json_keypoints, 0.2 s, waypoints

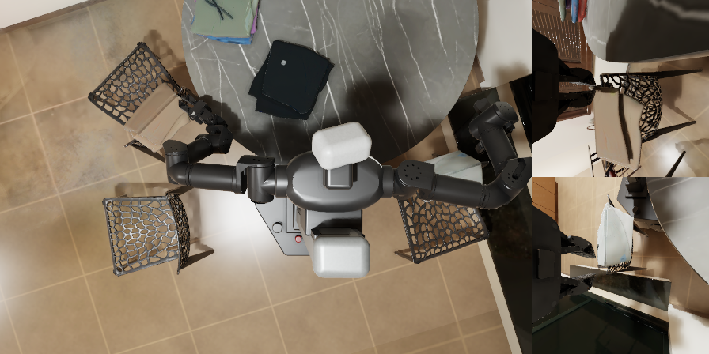R 118 -659 118, -34 -21 -92, 40 -91 6, 37. L 333 578 24, 46 67 -59, -78 62 10, 9. Camera 37 180 2004, -2 2 -100, 0 -100 -2
{"right": {"points": [158.6, -633.8, 228.2, 106.2, -632.9, 116.5, 129.2, -685.3, 120.0]}, "left": {"points": [278.3, 498.4, 94.9, 321.5, 587.3, 25.4, 344.4, 569.1, 22.5]}}

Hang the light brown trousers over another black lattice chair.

{"right": {"points": [158.5, -633.8, 228.1, 106.0, -632.8, 116.4, 129.1, -685.4, 119.9]}, "left": {"points": [278.0, 498.2, 94.6, 324.6, 584.1, 24.3, 340.1, 571.8, 22.3]}}
